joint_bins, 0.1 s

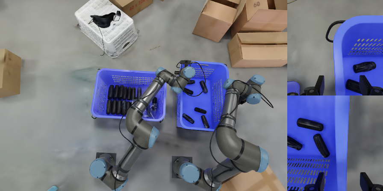R joints -113 -121 -76 -93 87 -21, 492 -670 320, -31 8 -95, -3 -100 -7, 57. L joints -123 -150 -35 -65 99 -31, 746 -288 324, 41 -7 -91, -3 -100 6, 57. Camera 194 1 1549, 27 2 -96, 4 -100 -1

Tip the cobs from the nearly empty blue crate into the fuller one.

128 126 124 134 128 129 106 128 125 127 132 128 129 108
